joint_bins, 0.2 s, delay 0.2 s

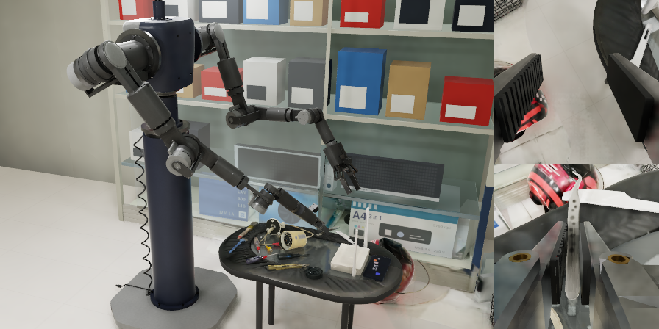R joints -62 105 88 -22 54 26 -93, 624 72 42, 45 59 -67, 80 -60 1, 9. L joints -111 -96 113 -76 -6 60 5, 702 216 163, 54 -29 -79, -47 -88 0, 49. Camera 953 -1674 947, -33 88 -34, 94 35 0

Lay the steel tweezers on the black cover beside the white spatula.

128 127 123 129 133 127 126 0 128 128 128 128 128 128 128 171
